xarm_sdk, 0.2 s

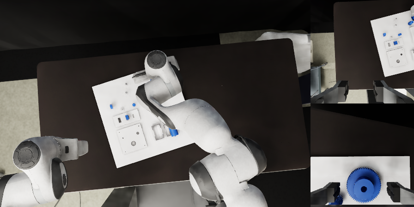R 654 -7 40, 1 0 -100, 21 -98 0, 71. L 381 350 291, 1 2 -100, -3 -100 -2, 37. Camera 402 23 1285, 10 -1 -99, -10 -99 0
right.set_servo_cartesian([653.6, -6.7, 39.9, -180.0, -0.5, 12.2])
right.set_gripper_position(776)
left.set_servo_cartesian([380.5, 350.1, 291.4, -179.0, -0.6, -1.7])
left.set_gripper_position(398)

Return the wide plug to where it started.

right.set_servo_cartesian([641.7, -4.0, 82.0, -180.0, 0.4, 12.1])
right.set_gripper_position(770)
left.set_servo_cartesian([380.7, 350.2, 291.5, -179.0, -0.6, -1.7])
